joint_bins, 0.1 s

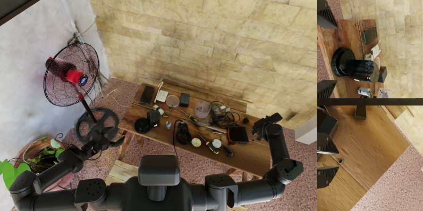R joints -46 -83 51 -68 -146 32 -61, 420 -684 90, 14 -27 -95, -90 -43 -1, 26. L joints -80 98 -115 -124 64 -8 -6, 423 247 140, 70 -58 -42, -64 -77 0, 99. Camera -98 0 1244, 55 -1 -83, 0 -100 1

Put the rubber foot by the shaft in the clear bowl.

138 131 117 130 131 129 128 63 128 128 128 128 128 128 128 232
